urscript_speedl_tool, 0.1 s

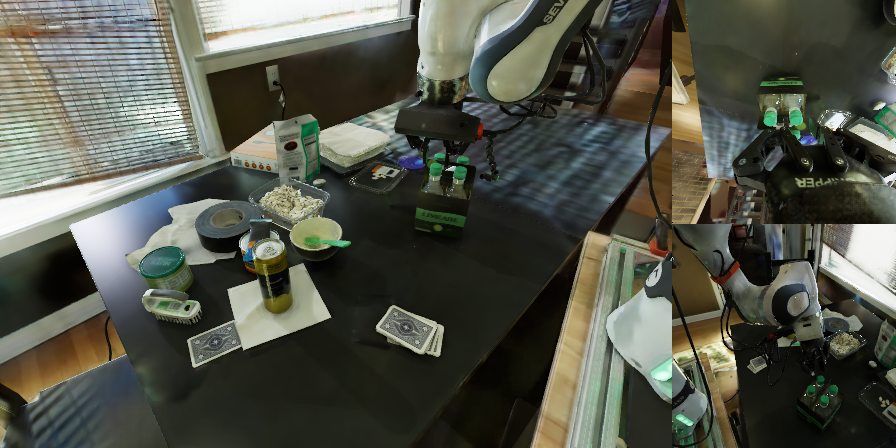R 203 339 671, 14 94 31, -92 1 40, 42. Camera 526, -2 60 80, 100 4 0

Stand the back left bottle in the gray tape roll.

speedl(in_tool([0.000, -0.003, 0.036, 0.00, 0.00, 0.00]), a=5)
rq_move(134)
